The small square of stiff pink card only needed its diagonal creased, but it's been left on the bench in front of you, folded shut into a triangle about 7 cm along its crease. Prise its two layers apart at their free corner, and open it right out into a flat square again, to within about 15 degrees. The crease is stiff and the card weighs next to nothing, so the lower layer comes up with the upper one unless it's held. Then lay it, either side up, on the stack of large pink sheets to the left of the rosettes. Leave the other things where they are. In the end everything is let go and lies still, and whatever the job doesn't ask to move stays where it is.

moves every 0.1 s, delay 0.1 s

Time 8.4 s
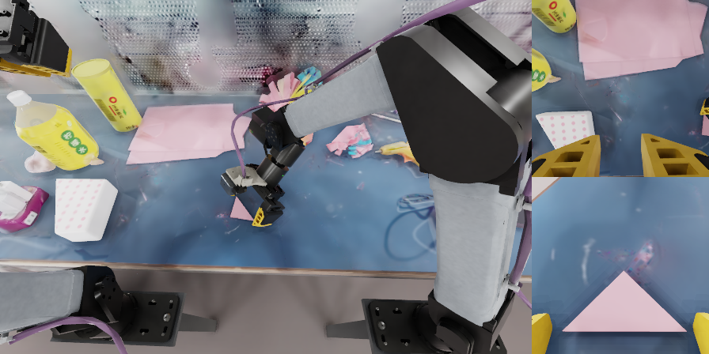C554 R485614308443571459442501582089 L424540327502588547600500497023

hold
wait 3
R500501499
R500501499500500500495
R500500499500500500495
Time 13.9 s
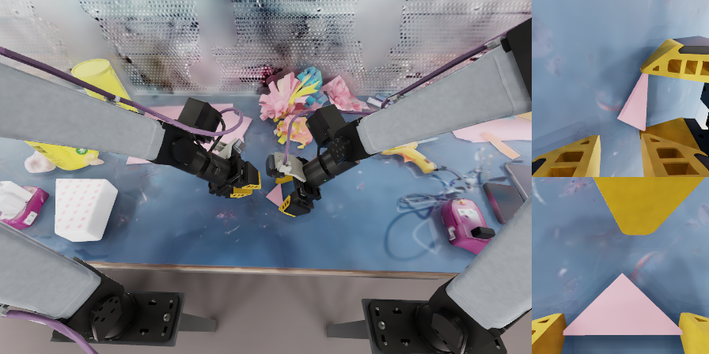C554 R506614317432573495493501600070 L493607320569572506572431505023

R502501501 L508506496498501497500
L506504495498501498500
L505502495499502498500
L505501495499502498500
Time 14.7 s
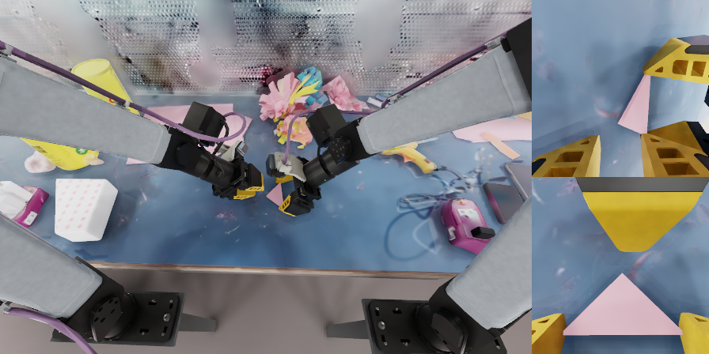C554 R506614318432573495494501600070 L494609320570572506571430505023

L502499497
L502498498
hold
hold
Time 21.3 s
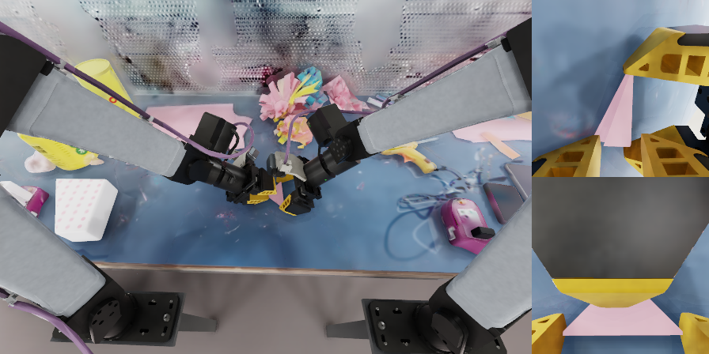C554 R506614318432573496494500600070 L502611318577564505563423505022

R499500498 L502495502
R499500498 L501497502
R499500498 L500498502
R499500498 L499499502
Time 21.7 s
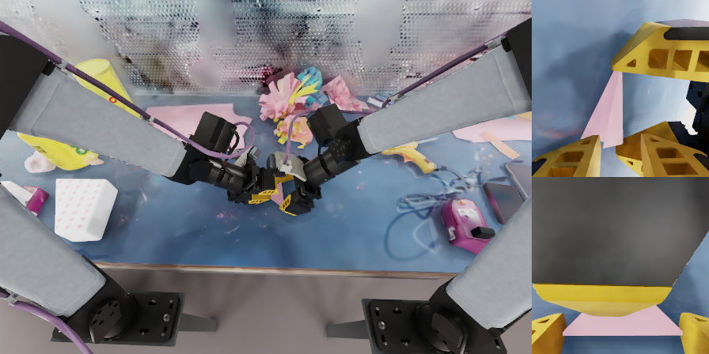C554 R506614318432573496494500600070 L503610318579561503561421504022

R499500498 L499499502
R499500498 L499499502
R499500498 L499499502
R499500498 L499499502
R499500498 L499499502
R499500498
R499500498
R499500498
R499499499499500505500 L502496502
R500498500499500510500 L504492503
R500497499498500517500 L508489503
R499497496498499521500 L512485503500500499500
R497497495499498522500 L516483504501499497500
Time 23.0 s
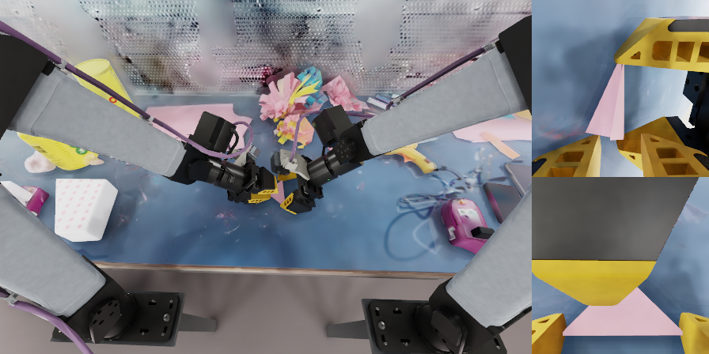C554 R507614320426567497496500600070 L503609318579561504561421505022

R497497495499498521500 L520483504501500495500
R497497494499498517500 L523484504502500494500
R497497494499498513500 L525485506503500494500
R497498494499498509500 L522487506503500495500
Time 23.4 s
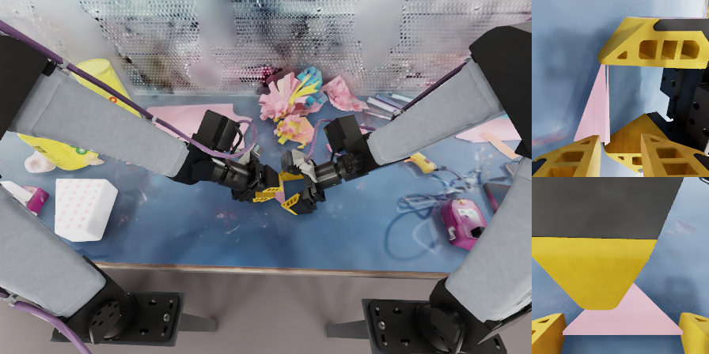C554 R507614320415553496496500600070 L506607318581559504559419506022

R497498494499498506500 L522491506502500497500
R497498493499498504500 L521494506
R497498493499498502500 L521497507
R497499493 L517498507
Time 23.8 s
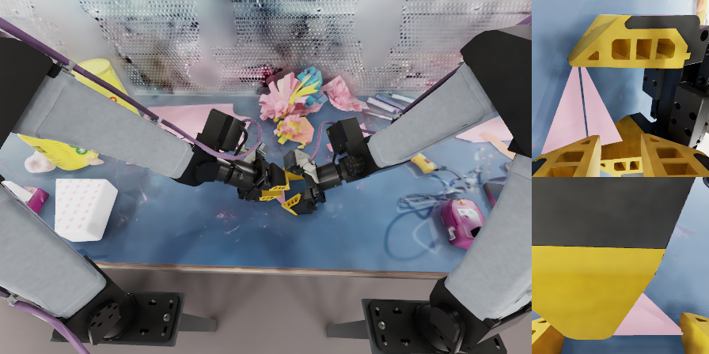C554 R507613320413549496495500600070 L510606318582556504556418506022

R497499494 L516501507
R497499494 L515503507
R497499494 L516505507503500501500
R497499494 L514504507503499501500
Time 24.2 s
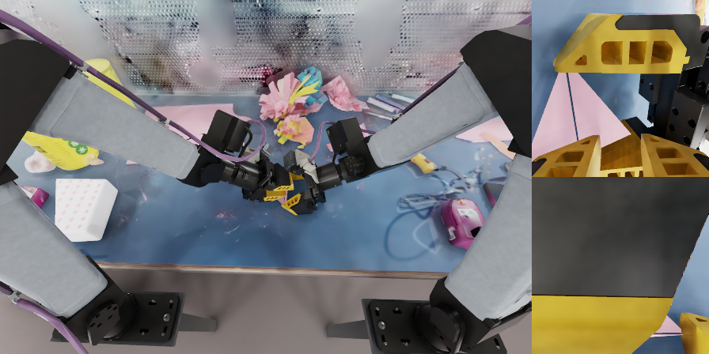C554 R507613320413549496495500600070 L512606318583556503555417506022

R498499495 L511502507503499501500
R499499495 L509501507502499501500
R499499495 L509501507
R498499495 L509501507
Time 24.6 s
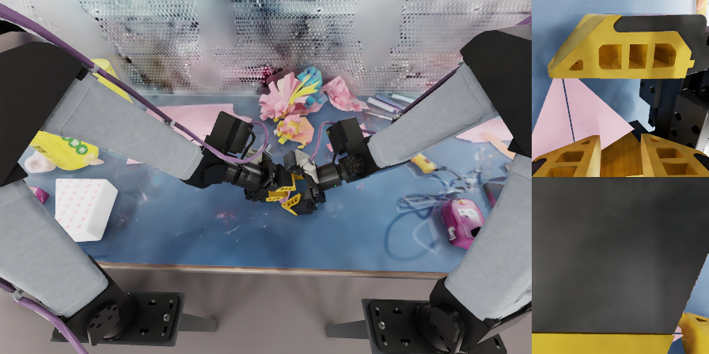C554 R507613320413549496496500600070 L513607318583556503555417506022

R498499495 L509501506
R498499495 L507500505503499501500
R499499495 L504499504
R499499495 L502499503
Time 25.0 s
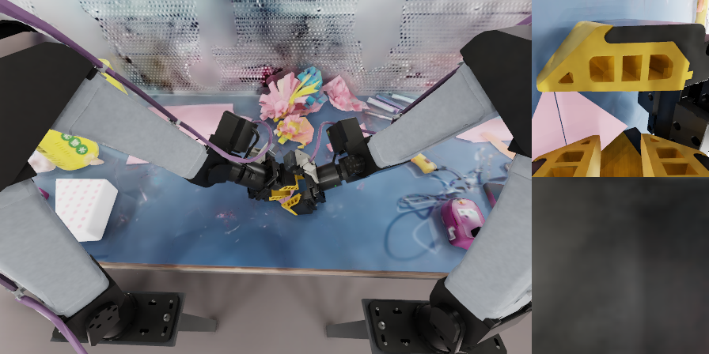C554 R507613320413549496496500600070 L515607319583556504556417505022

R499499495 L501500502
R498499495
R498499495 L499501499
R498499495 L499501498
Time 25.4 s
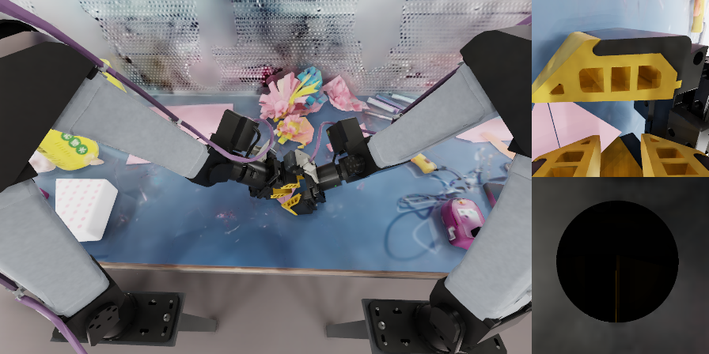C554 R507613320413549496496500600070 L516607321583556506556417504022

R499499495 L499501498
R499499495 L499501498
R498499495 L499501498
R498499495 L499501498
R498499495 L499501498
R499499495 L499501498
R499501497 L498504501499500502500
R500503500 L498508503499500504500
R500502500 L497512503499500507495
L496515502499500509495
L495513500499501508500
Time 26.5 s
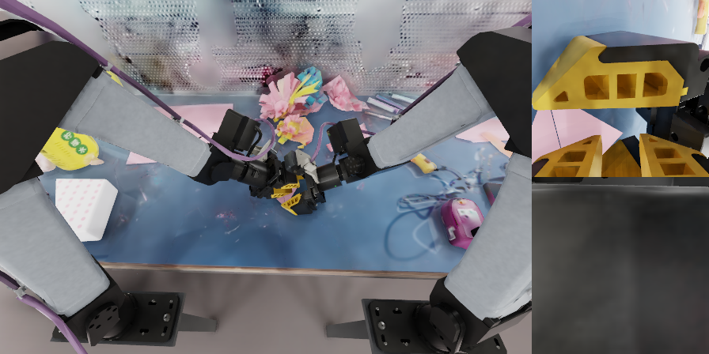C554 R507613320412547496495500600070 L516608321581558506558418505019

L494513499499501508495
R499501499 L492514498499501508495
L491515498499501508495
R499500499 L491514498499501507495
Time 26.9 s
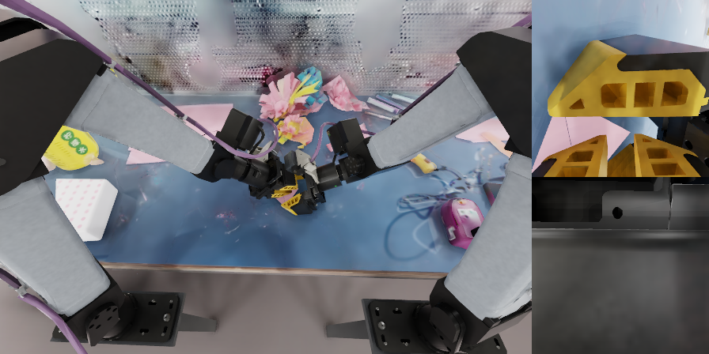C554 R507613320412547496495500600070 L515610322578562505562421504013

R499500499 L491514498499500507495
R499500499 L490514498499500507495
R498500499 L491513498499500506495
R498500499 L492511498499500505500
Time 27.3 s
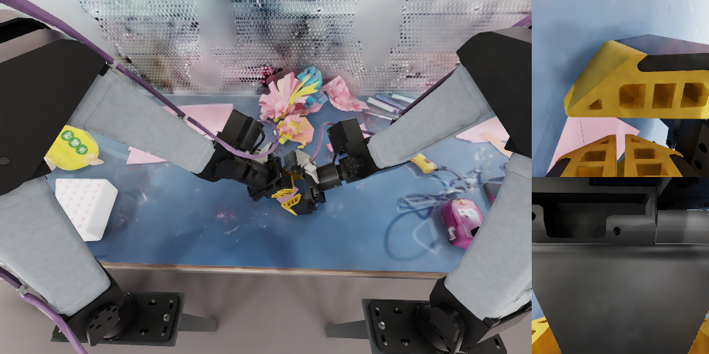C554 R507613320412547496495500600070 L514612322576564506564423504001

R499500499 L493510498498500505500
L493510497498500504500
L493510497498500504509
L493510497498500504500
L493509497498500504500
L494509497498500504500
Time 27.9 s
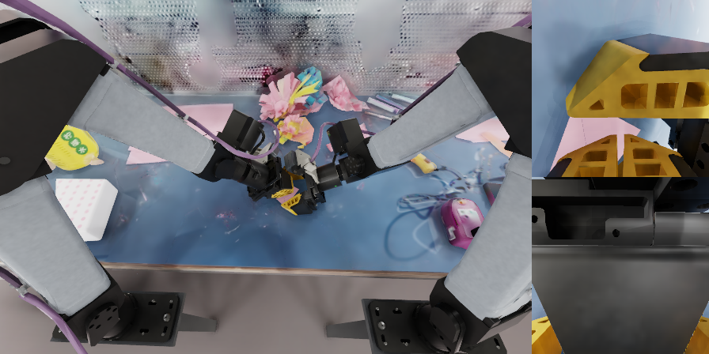C554 R507613320412547496495500600070 L514612321576565505564424503000

L494509497498500504500
L495507497498500503500
L495507498498499503500
L496506497498499502500
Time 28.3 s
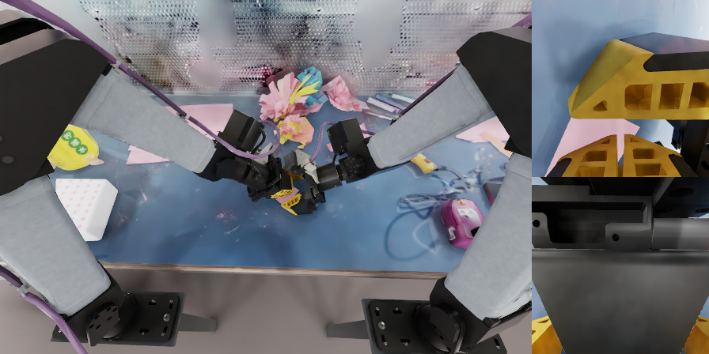C554 R507613320412547496495500600070 L514612321576565505565424502000

L497505497
L497503497
L497503498
L497503498
L498503497
L498503497
L498503497
L497503498
L498503498
L498503498
L498503498
L492493498
L487483499
L475475498
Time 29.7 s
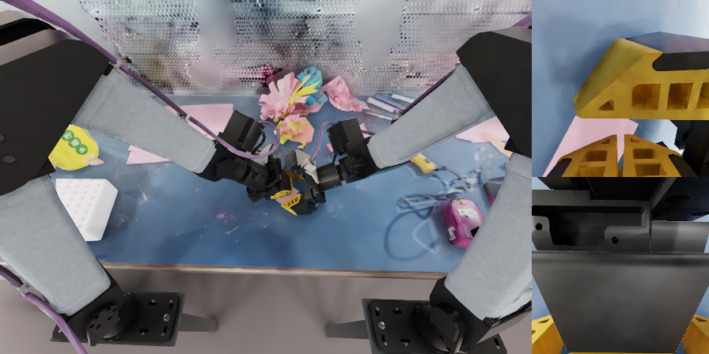C554 R507613320412547496495500600070 L513613321575566504566425503000

L467467499
L471461502503502497500
R499488500499500503500 L472450506508503497500
R499476500498500506500 L473439509512505496500
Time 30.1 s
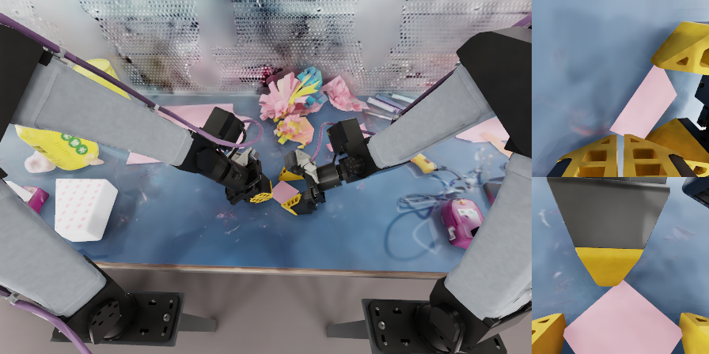C554 R507613320412547496495500600070 L500612318567574501573433514000

R498460501498505505500 L470431512516505499500
R497443502498511505500 L468429515518505502500
R487431513500516505500 L466426519521505506500
R476425526503518506500 L462424520522504508500
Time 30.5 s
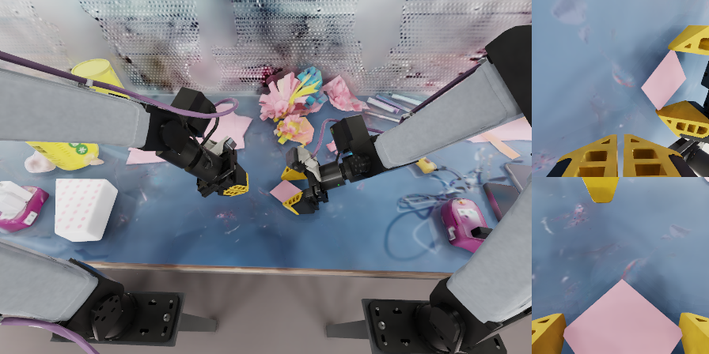C554 R508609319413550500503505600070 L486601317561579503578439513000

R466442535503517507500 L464430518521504509500
R462454541504517507500 L467436515520504508500
R460457549507517508500 L471441514518504507500
R468461541508512509500 L482450514517504503500
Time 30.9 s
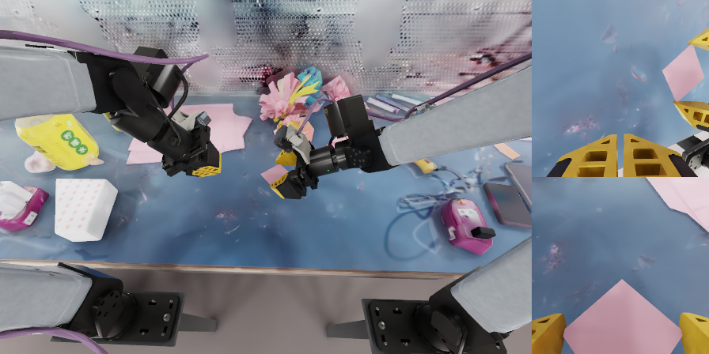C554 R501601326417554514521508597070 L472588320549587510587450507000

R468463541508512509500 L482448516518504503500
R465462543509512509500 L480445517520504504500
R458460548510513509500 L475438520522503505500
R463458539511509510500 L483443520521503503500
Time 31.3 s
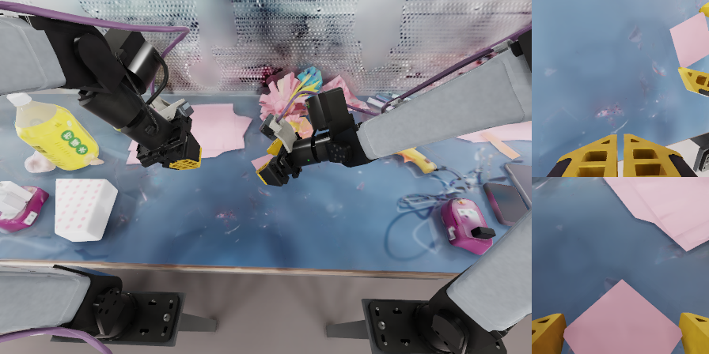C554 R494601335421557525535508593070 L463582320540591512591460506000

R464458539510510510500 L482444518521504503500
R463458541510512510500 L479445516520504504500
R457458547510513510500 L473441518522503506500
R463458537510510510500 L481445517522503504500
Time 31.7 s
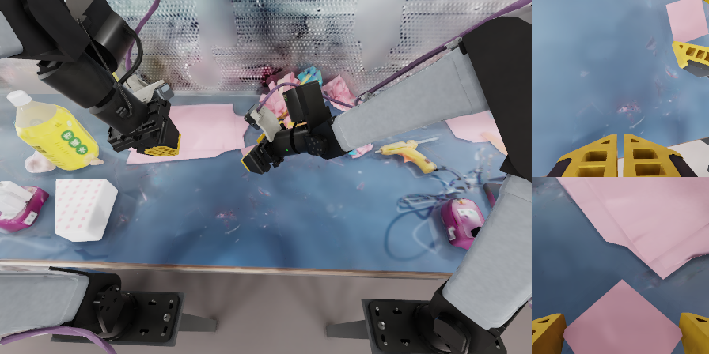C554 R486602345427558535547506588070 L455575321532594516595468504000

R464457537510510510500 L481445516522503505500
R464457539510512510500 L478444515521503506500
R458458544509513510500 L472440518522502507500
R464461533508510510500 L479446517522503505500
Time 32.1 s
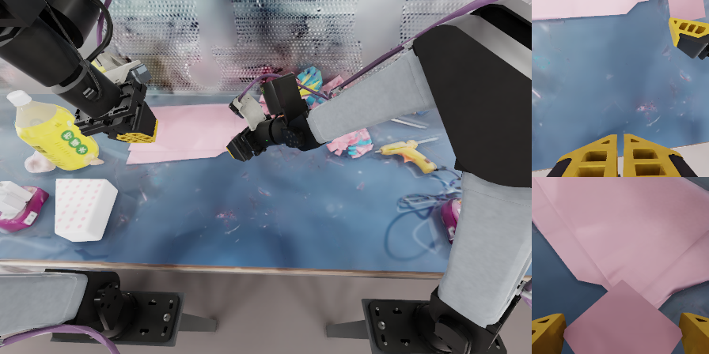C554 R478600355432557546558502582070 L447567322523595521597476502000

R467462531507510509500 L478448515521503506500
R467463532506511508500 L476447514520504508500
R462462538507512509500 L470440516522503510500
R468463528506508509500 L479448517521503507500
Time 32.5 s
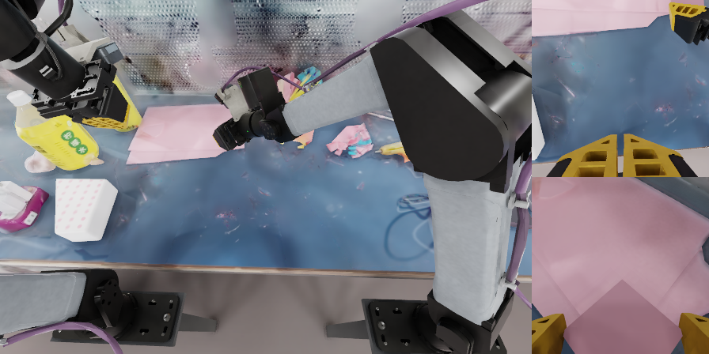C554 R471600365439557555567500574070 L438559323515595527599484501000

R471469524505506509500 L478452515520503508500
R471474524505506508500 L476452515519503509500
R466475529506506509500 L469445517521503511500
R470473521506504509500 L478450518520503509500
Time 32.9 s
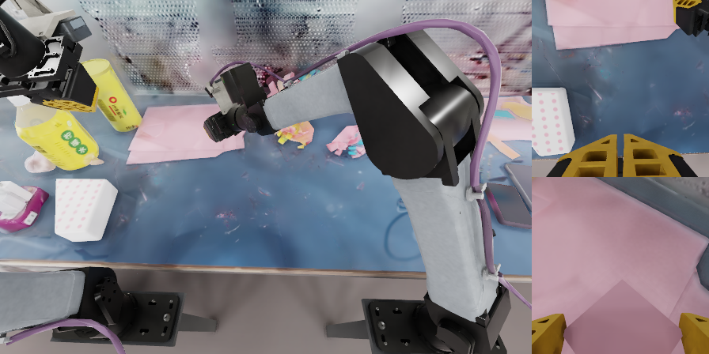C554 R465601372445557561574498568070 L429551323507594532600493501000

R474482515506501510500 L489461515517504506500
R477487512506500510500 L499470513515504503500
R478484513507499511500 L501471513515504501500
R478482512508498512500 L501470514516503501500
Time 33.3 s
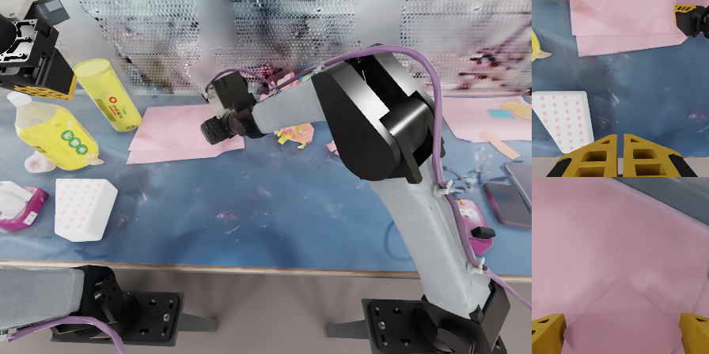C554 R462609375449560562576498565070 L425547324502594534600498500000

R477473512509498513500 L501470515516503501500
R477476510509497512500 L501473514515502500500
R479478509508497511500 L501478512513501500500
R481482507507497510500 L502484509511501499500
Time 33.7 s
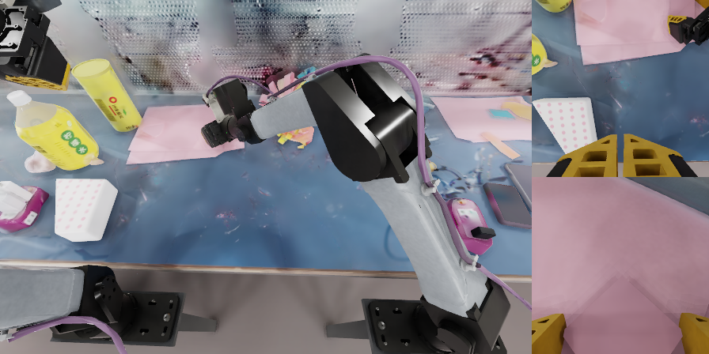C554 R461612377448558563577498564070 L424543325500592539600500498000

R482485505506497509500 L503488507508501499500
R483488504505497509500 L503492504505501499500
R484489503505497508500 L502497503
R485491502504497507500 L502500502
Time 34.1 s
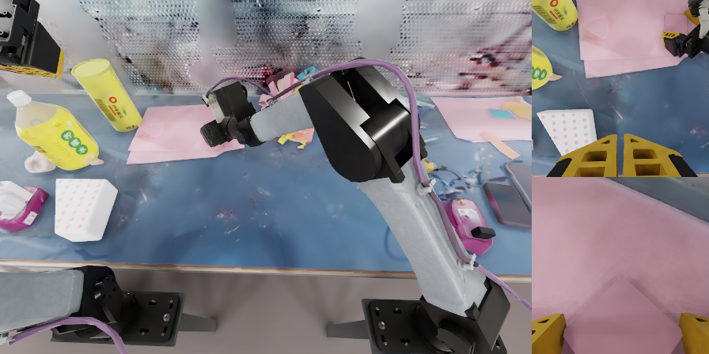C554 R460612378447555565577499564070 L424540327501589546600500498000

R486495501503497506500
R486496500503497506500
R487496500502497506500
R488496499502497505500
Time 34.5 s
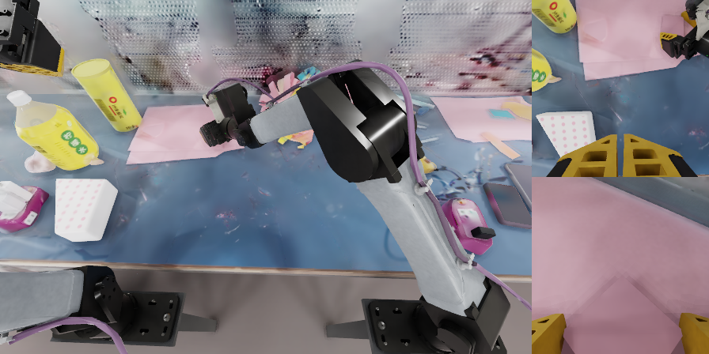C554 R459612379446553566577499564070 L424540327501588547600500497000

R488496498501497504500
R488496498501497504500
R489496498501497504500
R489496498501497504500
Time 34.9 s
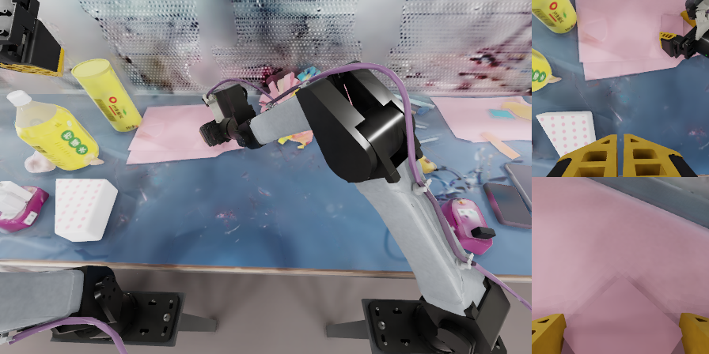C554 R459612379446552566577499564070 L424540327501588547600500497000

R491497497501497503500
R492496497501497502500
R494496497500497502500
R494497497
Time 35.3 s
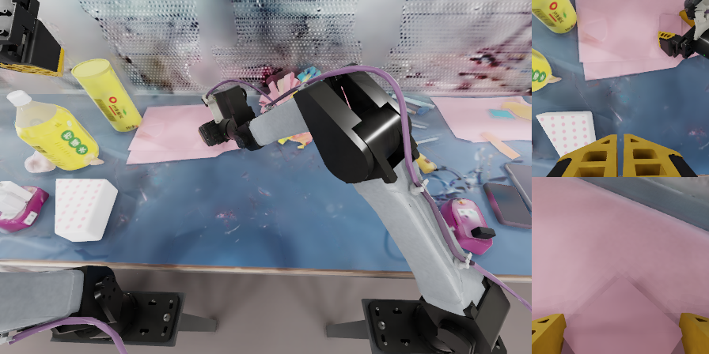C554 R458612380445550567577500564070 L424540327501588547600500497000

R495497497
R495497497
R497497498
R498497499
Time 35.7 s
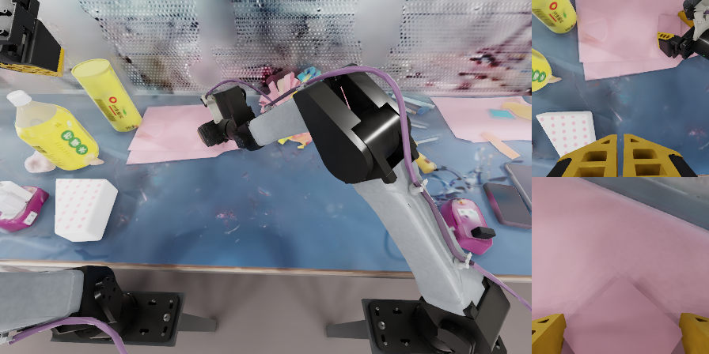C554 R457612379444550566576501565070 L424540327501588547600500497000

R499497499
R499497500
R500497500
R500497501
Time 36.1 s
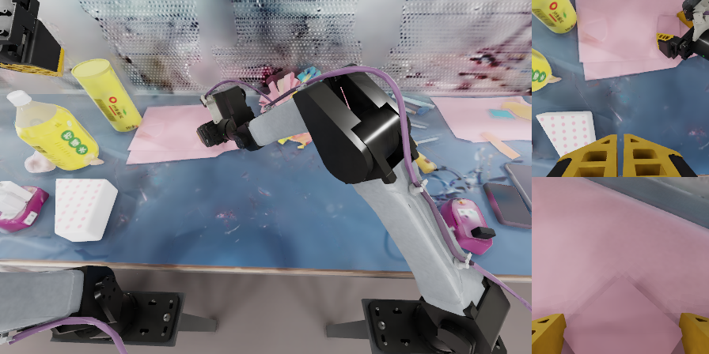C554 R457611379443550565575501566070 L424540328501588547600500497000

R500498500
R500498501
R500497501
R500498501
R500498501
R500498501
R500498501
R500498501
R500498501501501500518
R501498501501501500518
R502498502501501500510
R506498505
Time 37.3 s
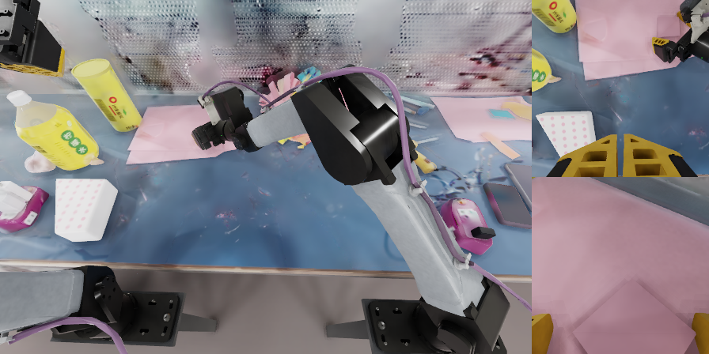C554 R455611377441550564574501567087 L424540328501588547600500497000

R506498505
R505498505
R504486504
R503473502
R504459501
R505444499
R508428496
R505429499504501502500
